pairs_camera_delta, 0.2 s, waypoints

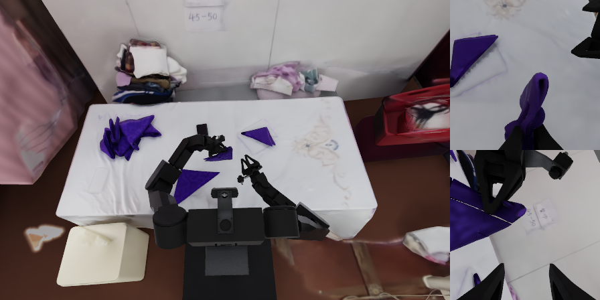R 103 46 1247, -50 -83 26, 38 -48 -79, 43. L 3 1 1295, 81 24 53, 5 88 -48, 8. Camera 1343, -2 -47 -88

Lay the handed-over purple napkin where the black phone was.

R: position x=+15 y=-3 z=+6 rotation rx=-2.2 ry=-1.9 rz=+6.1 grip=+5 | L: position x=-26 y=-7 z=-1 rotation rx=+0.5 ry=-2.5 rz=-6.2 grip=-8
